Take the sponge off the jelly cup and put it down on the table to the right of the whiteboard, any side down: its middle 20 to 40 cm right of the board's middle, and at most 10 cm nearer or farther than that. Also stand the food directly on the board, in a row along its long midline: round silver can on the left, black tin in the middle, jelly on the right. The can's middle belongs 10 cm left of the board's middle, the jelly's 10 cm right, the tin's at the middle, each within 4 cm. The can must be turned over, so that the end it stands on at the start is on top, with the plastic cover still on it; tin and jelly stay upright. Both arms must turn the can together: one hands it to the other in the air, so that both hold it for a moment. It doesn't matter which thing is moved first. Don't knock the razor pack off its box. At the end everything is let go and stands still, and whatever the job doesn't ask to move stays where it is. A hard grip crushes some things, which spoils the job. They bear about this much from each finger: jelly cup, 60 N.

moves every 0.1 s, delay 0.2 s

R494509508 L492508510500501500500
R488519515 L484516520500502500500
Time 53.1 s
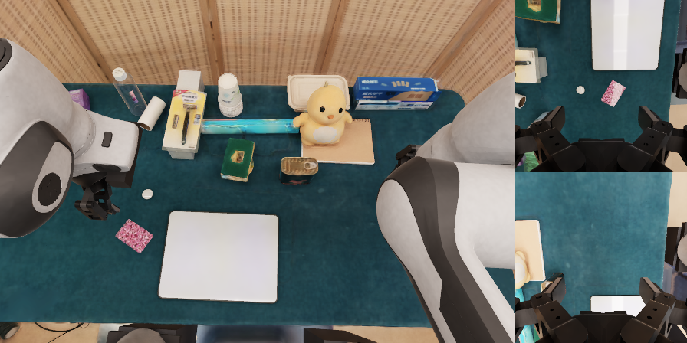C568 R564640291501600501496501400085e557556172 L439640298499600501496501400085e433557179

R487519515 L484516519
R482528518 L478524524498503500500
R478534522 L474528529497504501500
R476538525 L471530534497504501500
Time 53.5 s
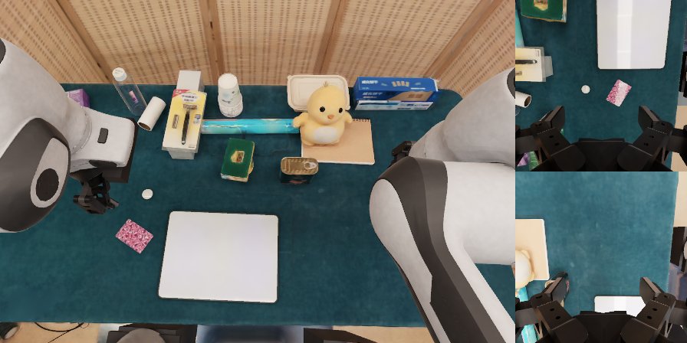C568 R563641294502600503496503400085e557555175 L437641302500600503495503400085e433555182

R474541527497501502500 L469531537497505502500
R473542527497501502500 L468532539497505502500
R474541527497501502500 L468531539497505502500
R474539529497501502500 L468531539497505502500
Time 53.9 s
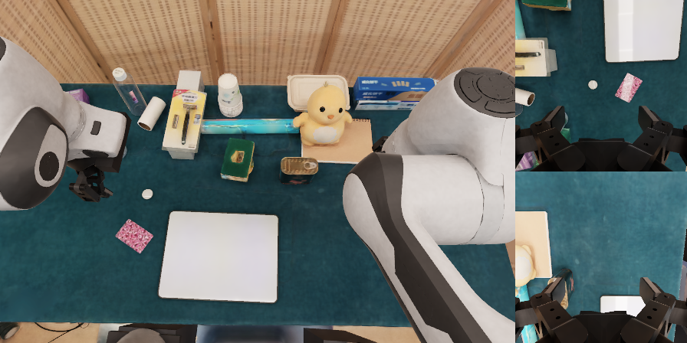C568 R557650300502600503497503400085e558552184 L430648310501600504492504400085e432552192

R473537530497501502500 L468531539497505502500
R473536531497501502500 L468531538497505502500
R472537532498501502500 L468532538497505501500
R472538532498501502500 L468532539497505501500
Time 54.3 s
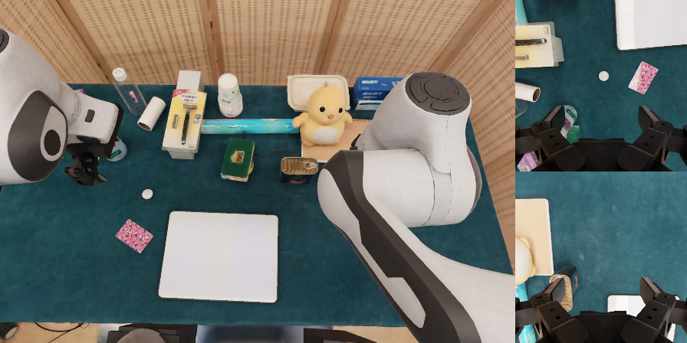C568 R551660307502600502497502400085e557549197 L422656320501600503488503401085e432549207

R473538531498501502500 L469532538497504501500
R473538531497501502500 L470532539497504501500
R474538531497501502500 L471533539497504500500
R474538532497501501500 L472533539498504499500
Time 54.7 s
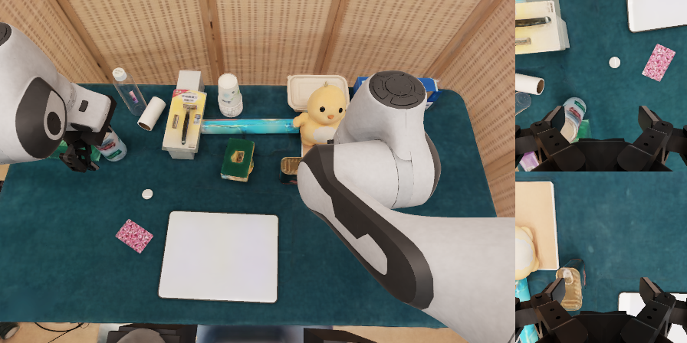C568 R544669315502600503497503400085e556548211 L414663329500600502484502401085e431548222

R475538531 L472533539498504499500
R477537530 L474531537498504499500
R481534527 L477528533499503499500
R484529524 L481525529499503498500
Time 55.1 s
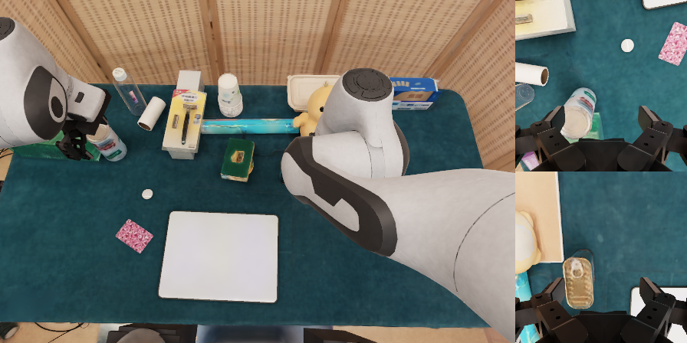C568 R538676322500600501496501400085e556549223 L407670338499600501480501402085e430550235

R489522518 L486519522
R491518515 L488516518
R492516513 L490514516
R492515511 L491513515
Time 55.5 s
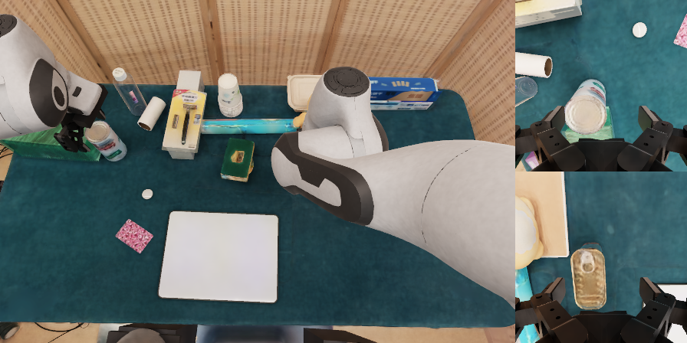C568 R533684328499600500496500400085e555552235 L401676345499600500477500403085e429554246

R493514510 L492513513
R493514510 L492513512500501499500
R493514510 L492513512
R494515510 L493513512
